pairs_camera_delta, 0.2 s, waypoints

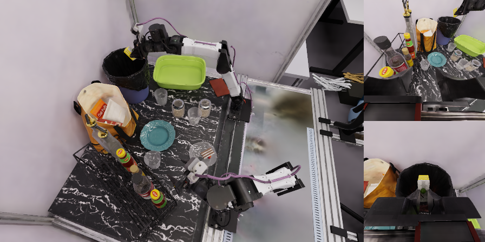R -261 -355 946, -97 -4 25, 17 -85 50, 17. L -19 168 632, -75 -51 42, 65 -65 38, 69. Camera 972, 0 -52 -86

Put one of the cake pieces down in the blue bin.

R: position x=-20 y=+8 z=+23 rotation rx=-0.6 ry=+0.2 rz=-0.1 grip=-7 | L: position x=+0 y=+0 z=+0 rotation rx=-0.1 ry=+0.3 rz=-0.2 grip=+1
